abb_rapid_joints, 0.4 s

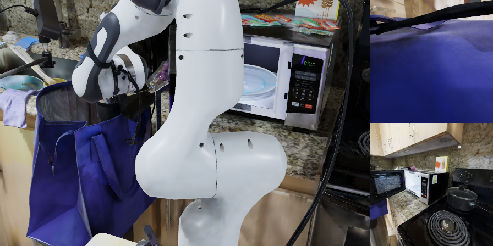R joints 30 18 19 -130 -11 147 -30, 343 410 20, -1 0 -100, -100 1 0, 30. Camera -672 -235 764, 81 34 -48, 40 -92 1
MoveAbsJ [30.0,17.8,19.2,-129.9,-11.2,147.0,-30.2], vmax, fine, tool0;
g_MoveTo 29.6;

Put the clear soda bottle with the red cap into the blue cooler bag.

MoveAbsJ [30.0,18.0,19.1,-130.1,-10.8,147.4,-30.2], vmax, fine, tool0;
g_MoveTo 0.1;
